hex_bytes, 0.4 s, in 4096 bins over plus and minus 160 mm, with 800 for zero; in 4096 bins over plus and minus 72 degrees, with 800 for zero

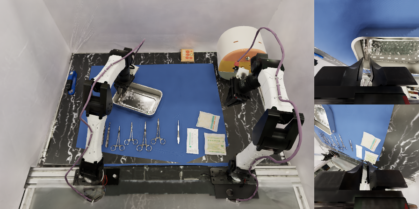R 300 773 458, -42 89 15, 91 42 1, 13. L -208 897 602, -12 99 3, 91 12 -41, 18. Camera 944, -2 86 50, 100 2 0

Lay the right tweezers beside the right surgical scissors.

800800800800800800DFB8187FF9218018047FFCDD
